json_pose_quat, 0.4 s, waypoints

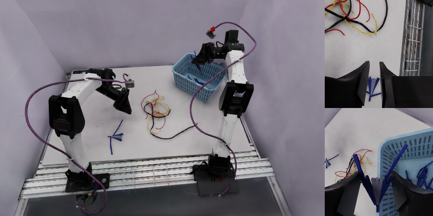R 525 -280 264, 50 80 -33, 68 -60 -42, 52. L 306 91 148, -27 -77 -57, -85 -8 51, 20. Camera -186 -46 864, 57 -4 -82, -8 -100 -1
{"right": {"position": [0.525, -0.280, 0.264], "rotation": [0.390, -0.784, -0.222, -0.430], "gripper": 0.052}, "left": {"position": [0.306, 0.091, 0.148], "rotation": [0.445, 0.723, -0.513, 0.126], "gripper": 0.020}}

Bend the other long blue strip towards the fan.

{"right": {"position": [0.536, -0.337, 0.234], "rotation": [0.254, -0.795, -0.319, -0.450], "gripper": 0.045}, "left": {"position": [0.279, 0.146, 0.124], "rotation": [0.291, 0.710, -0.635, 0.088], "gripper": 0.021}}
